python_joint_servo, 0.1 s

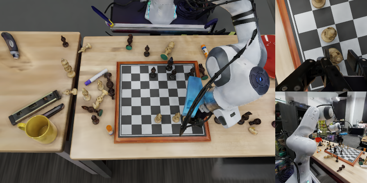R joints 12 32 -2 -90 -16 113 -57, 657 47 62, -9 -32 -94, -97 26 1, 34. Camera 947 -159 844, -45 1 -89, 2 100 1
arm.servo_j([0.201, 0.554, -0.035, -1.574, -0.285, 1.971, -0.998])
arm.gripper.move(0.034)

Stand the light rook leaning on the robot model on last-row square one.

arm.servo_j([0.203, 0.562, -0.036, -1.551, -0.289, 1.955, -1.001])
